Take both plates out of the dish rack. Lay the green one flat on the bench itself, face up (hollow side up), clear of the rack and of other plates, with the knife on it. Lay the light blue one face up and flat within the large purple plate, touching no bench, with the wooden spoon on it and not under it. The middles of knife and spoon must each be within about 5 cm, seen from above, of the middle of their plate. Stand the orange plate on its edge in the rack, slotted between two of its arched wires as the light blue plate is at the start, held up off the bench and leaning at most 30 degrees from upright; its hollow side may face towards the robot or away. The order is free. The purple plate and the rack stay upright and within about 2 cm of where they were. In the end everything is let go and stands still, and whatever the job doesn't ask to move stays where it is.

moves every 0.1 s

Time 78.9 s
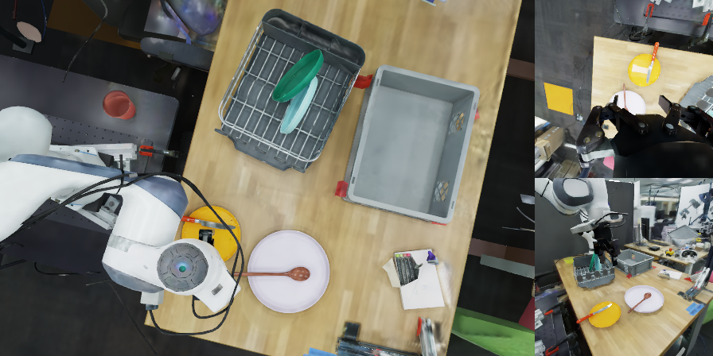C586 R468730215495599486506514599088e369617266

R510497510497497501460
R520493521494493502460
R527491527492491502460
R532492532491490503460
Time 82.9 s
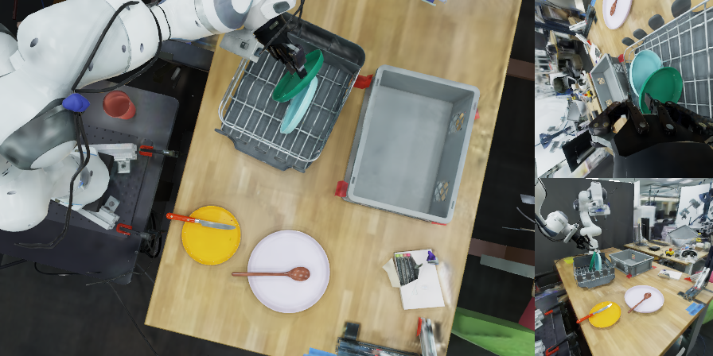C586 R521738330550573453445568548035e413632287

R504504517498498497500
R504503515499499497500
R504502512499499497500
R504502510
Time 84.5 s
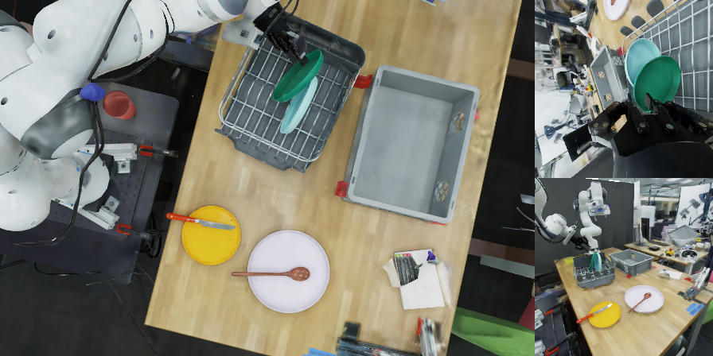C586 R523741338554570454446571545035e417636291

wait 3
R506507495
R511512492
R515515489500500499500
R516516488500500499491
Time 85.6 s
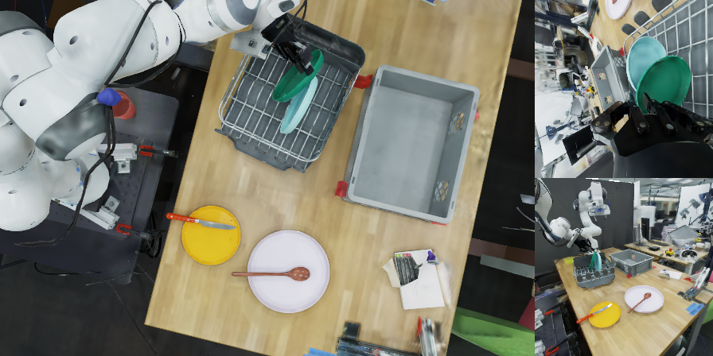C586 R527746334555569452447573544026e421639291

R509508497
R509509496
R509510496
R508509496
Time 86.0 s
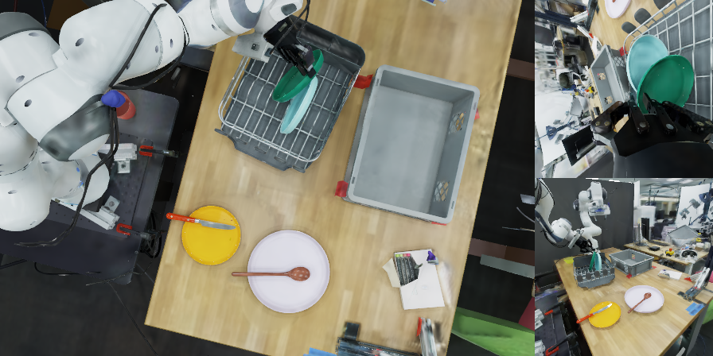C586 R529748333555569452447573544026e422639291

R507507498
R505504499
R504503500
R504502500
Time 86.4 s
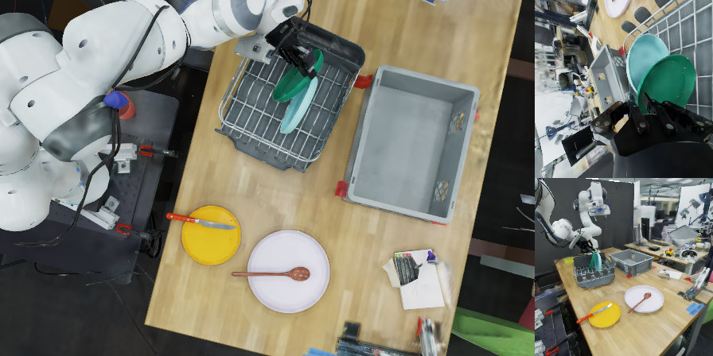C586 R529749332555569452447573544026e422640291

R504503500
R503502499
R502502498
R500501499
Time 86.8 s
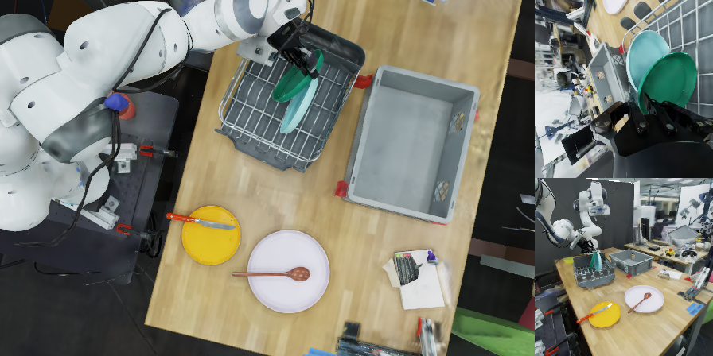C586 R531749332555570454447572545026e423640291

hold
R498500500
R498500500
R498500500
R498500500
R498500500
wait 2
R499498500499500500474
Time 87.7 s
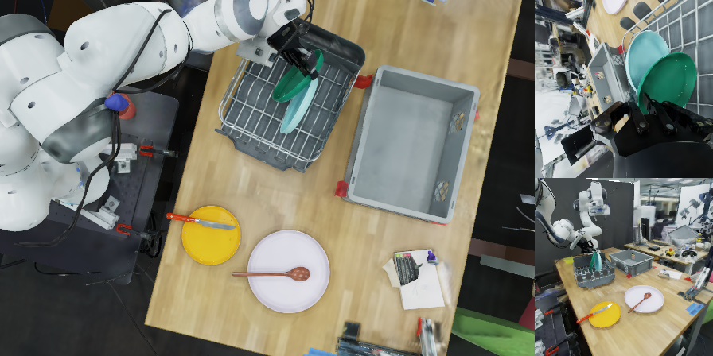C586 R530750332555570454446571545024e423640291

R499497500499500500474
R499497500499500500477
R499497500499500500486
R499497500499500500495
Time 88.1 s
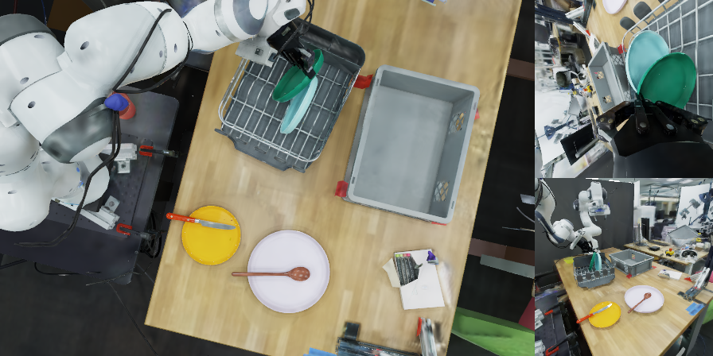C586 R530750332555570454446571545003e423640291

R499497500
R499497500
R499497499
R499497499
R499497499
R500497499
R500497499
R500498499
hold
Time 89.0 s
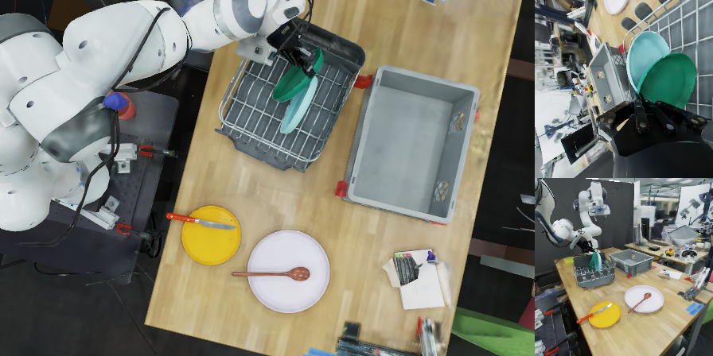C586 R530749332555569454446572544003e422640291

hold
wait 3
R499489500
R498478501
R494463502500502502497
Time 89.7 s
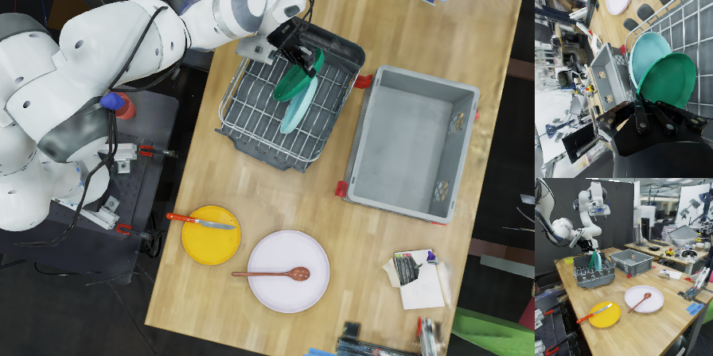C586 R530746332555569453446572544003e421639290

R489453504500503504497
R479448495499504508497
R472447485499506511497
R470460472499506512497
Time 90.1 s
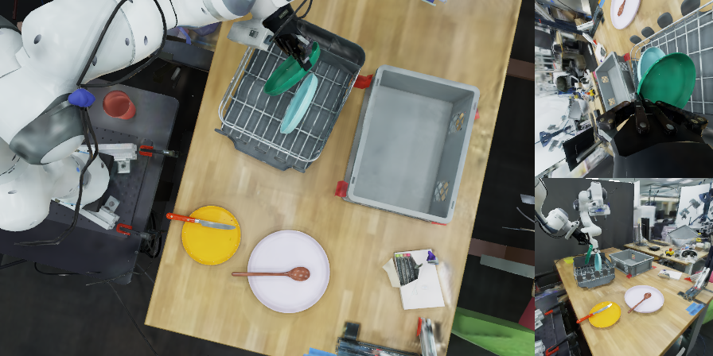C586 R526732332549571450444570545003e415634289

R472473463499505512497
R474486459500505511497
R474496455500505511497
R475500455500505510497
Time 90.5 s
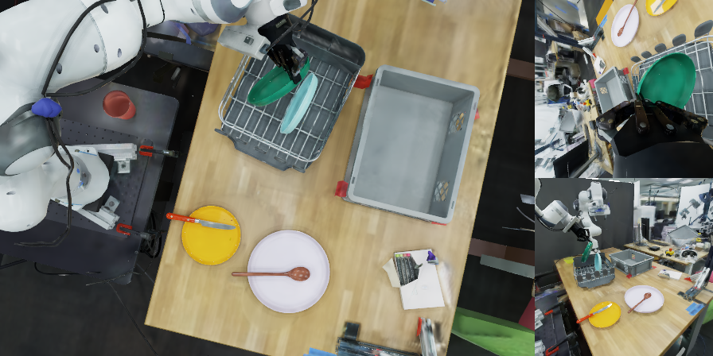C586 R518724319536576446439563547003e408628285

R476501456500504510497
R476502456501504510497
R477502455502504510497
R478503455503504509497
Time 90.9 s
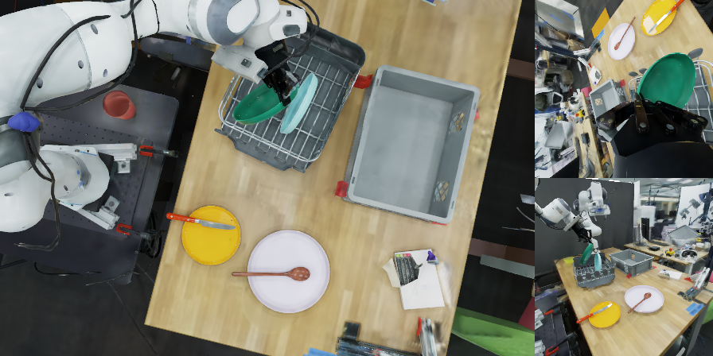C586 R512725306525579444435557550003e403625281

R479504454503504509497
R480506454503504509497
R482507456504504508497
R483508456505504508497
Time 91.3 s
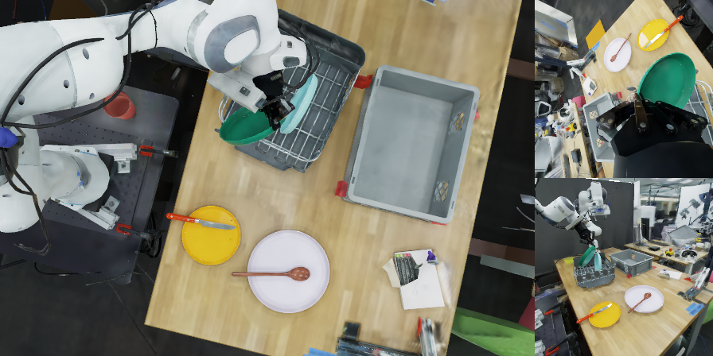C586 R506726294516581444432550553003e400623278

R484509456505503507497
R485509458506503507497
R486511459506503506497
R487512459507503506497
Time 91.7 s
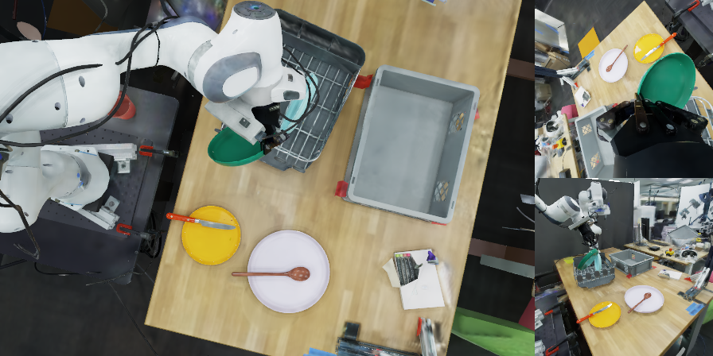C586 R500729279504584445430541558003e397622275

R488512460507503506497
R488513459508503506497
R488513459508503505497
R489513461508503505497
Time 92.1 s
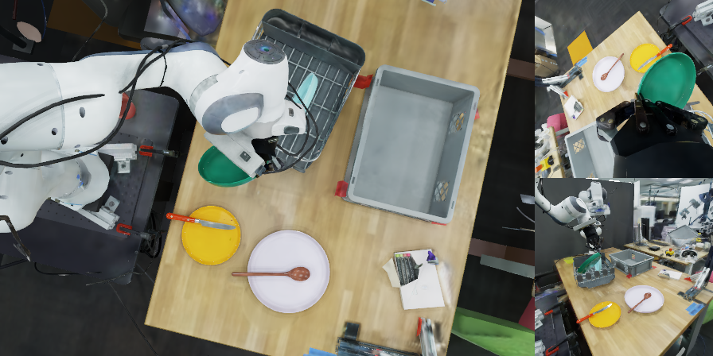C586 R496733266494586450429532563003e396621272

R489514460508502504497
R490514460508502504497
R490514461508503503497
R490515460509503503497
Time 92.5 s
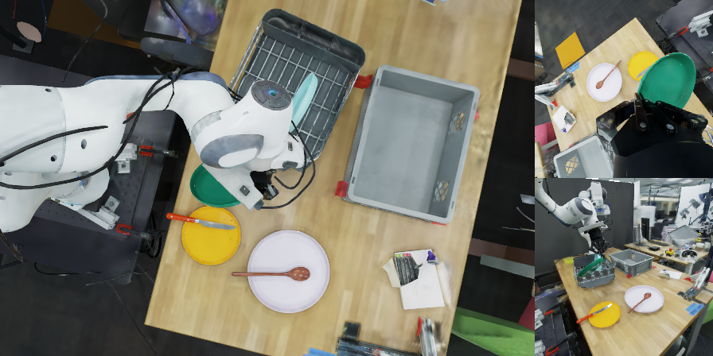C586 R491737253486588455429523567003e396621269

R491515460509503503497
R492515461509503502497
R492516460509503502497
R493518460510503502497
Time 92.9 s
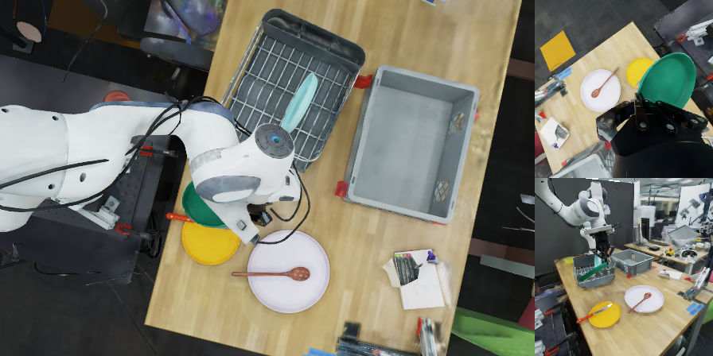C586 R487740242480590461430515570003e396621267

R494519461509503502497
R495521460509503502497
R496523459509503502497
R497524460509503501497
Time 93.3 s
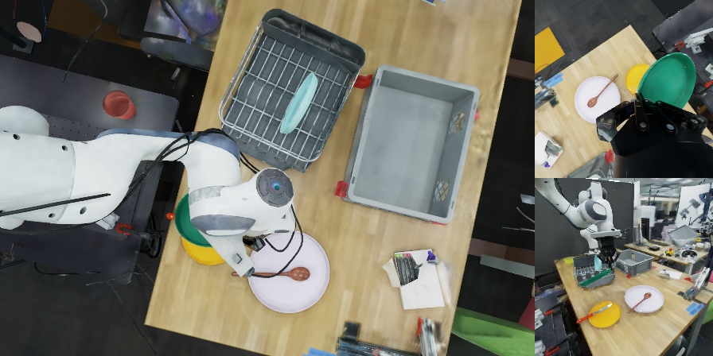C586 R481745228473592470432505573003e397622263

R498524459510503501497
R499524457510504501497
R501522458509504500497
R503523456509504500497
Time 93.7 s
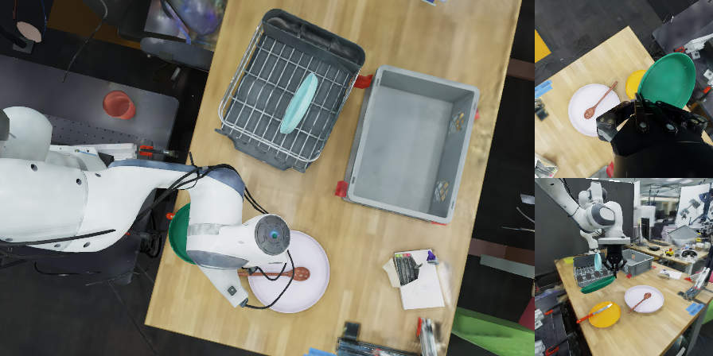C586 R477750218469593478435496576003e400623259

R503524455509503499497
R503524456509503499497
R503525455509503499497
R503526454509504498497
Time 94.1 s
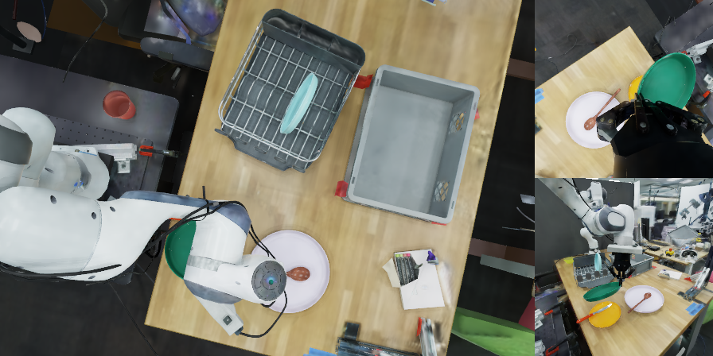C586 R473756205467594489437487577003e405626253

R503526454509504498497
R503527453509504498497
R502528452508503498497
R503528453508503498497
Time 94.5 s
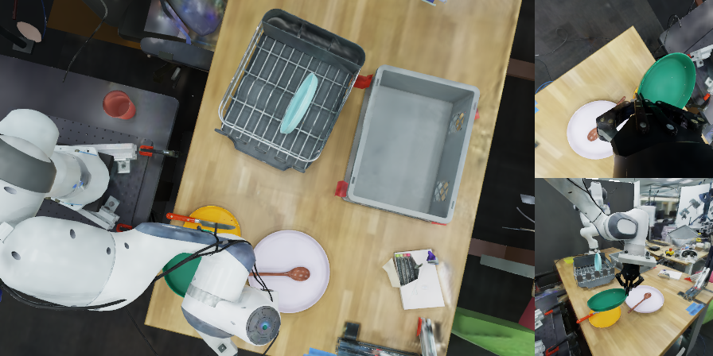C586 R470762193467594498440480577003e409630246

R502529453508503497497
R502530452508504497497
R501530453508504497497
R500531452508504497497
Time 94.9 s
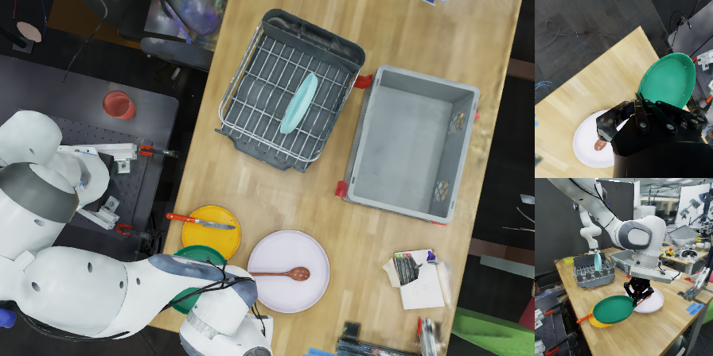C586 R468769181469595507441475577003e413636238

R500532453508504497497
R499531454508504497497
R499533455509504497497
R498534455509504496497
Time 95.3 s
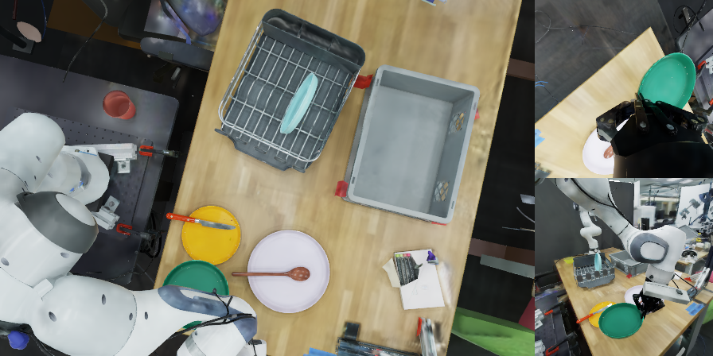C586 R466775171471595515443471577003e415642230

R499535457508504496497
R499539460508504496497
R501540465508503496497
R503539470507503496497
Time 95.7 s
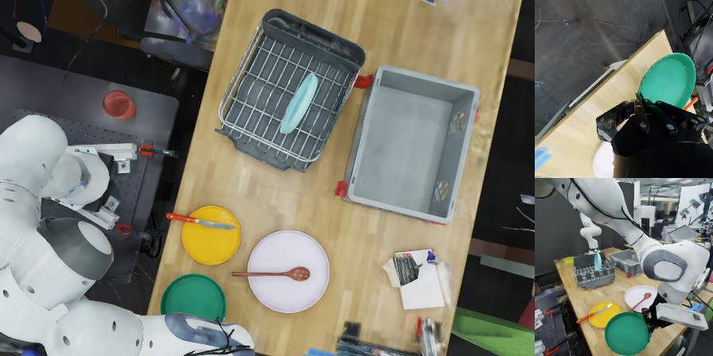C586 R463785160475594523444467576003e417652220

R505534476506503496497
R506531483504503497497
R507526489503502497497
R507523493502502498497
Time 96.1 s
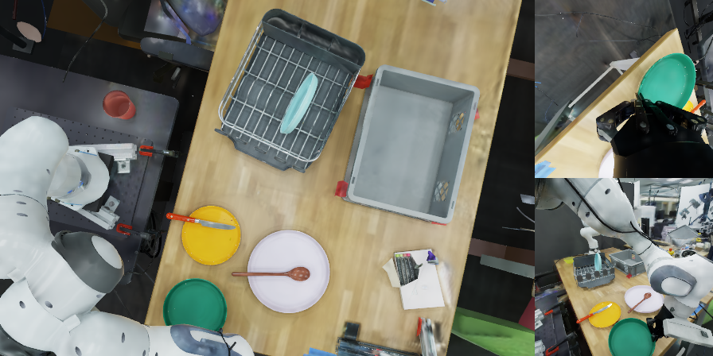C586 R463792156477594527444465575003e418659215

R507520494502501498497
R506519494
R505518493
R504518493501502498497
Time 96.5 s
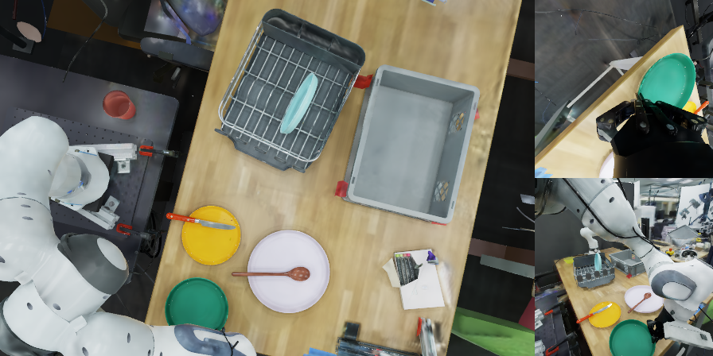C586 R463795156477593527444464575003e419662214

R504518493501502498497
R504516493501502498497
R504514493501502498497
R504511494500502498497
